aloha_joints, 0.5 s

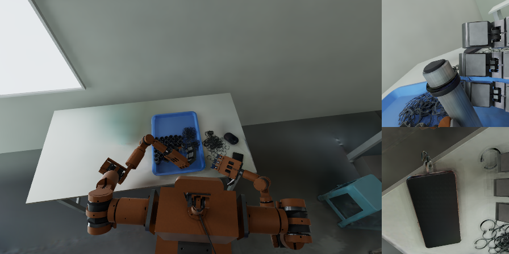R joints 96 -76 -97 -109 -114 -62 105, 364 -216 45, 1 -49 -87, -99 -14 7, 86, tips -130 -42 140, -189 -137 123, -167 -168 125, -141 -194 112. L joints -127 -76 -57 54 -86 -89 6, 541 105 66, 98 -17 -10, -15 -97 20, 26, tips -135 63 125, -126 99 122, -98 121 122, -74 144 110. Camera -166 12 1399, 56 4 -83, 6 -100 0
[-2.222, -1.331, -0.993, 0.938, -1.495, -1.559, 0.105, 0.22, -0.135, 0.063, 0.125, -0.126, 0.099, 0.122, -0.098, 0.121, 0.122, -0.074, 0.144, 0.110, 1.673, -1.328, -1.693, -1.908, -1.997, -1.085, 1.840, 0.75, -0.130, -0.042, 0.140, -0.189, -0.137, 0.123, -0.167, -0.168, 0.125, -0.141, -0.194, 0.112]

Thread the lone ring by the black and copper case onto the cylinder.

[-2.216, -1.331, -0.993, 0.939, -1.495, -1.553, 0.107, 0.21, -0.134, 0.063, 0.126, -0.126, 0.099, 0.122, -0.098, 0.121, 0.122, -0.074, 0.144, 0.110, 1.512, -1.469, -1.711, -1.994, -2.277, -0.938, 1.920, 0.75, -0.130, -0.043, 0.140, -0.189, -0.137, 0.123, -0.167, -0.168, 0.125, -0.140, -0.193, 0.112]
